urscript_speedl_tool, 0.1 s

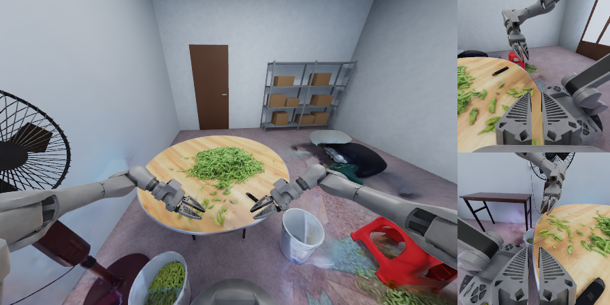R 118 559 375, -82 54 -20, -24 0 97, 27. L -137 559 375, 82 55 -19, -23 0 -97, 28. Base. Camera 645, 0 51 86, 100 1 0

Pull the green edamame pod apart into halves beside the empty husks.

speedl(in_tool([0.000, 0.000, 0.000, 0.00, 0.00, 0.00]), a=5) # right
rq_move(197) # right
speedl(in_tool([0.000, 0.000, 0.000, 0.00, 0.00, 0.00]), a=5) # left
rq_move(196) # left
set_base([0.049, -0.004, -0.01])
